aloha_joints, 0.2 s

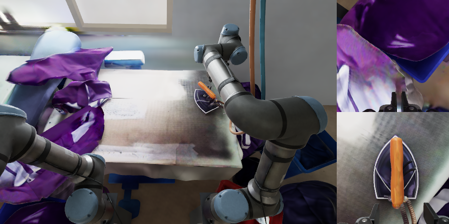R joints -81 -115 -74 -81 90 -22, 675 -324 236, 0 0 -100, 51 -86 0, 62. L joints 5 -105 -105 -60 90 248, 83 848 120, 0 0 -100, -44 90 0, 9. Camera -82 -28 992, 56 -2 -83, -1 -100 2
[0.090, -1.839, -1.838, -1.040, 1.572, 4.336, 0.10, -1.422, -2.001, -1.299, -1.418, 1.571, -0.388, 0.71]

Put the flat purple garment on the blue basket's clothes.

[0.265, -1.946, -1.883, -0.888, 1.572, 4.336, 0.00, -1.422, -2.001, -1.299, -1.418, 1.571, -0.388, 0.71]
